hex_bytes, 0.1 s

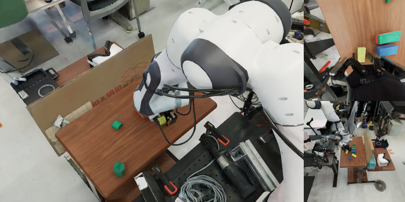R 51 954 640, 2 100 0, -48 1 88, 55. Camera 972, 0 79 61, 100 0 0

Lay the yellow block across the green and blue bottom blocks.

8008008008008008005D5
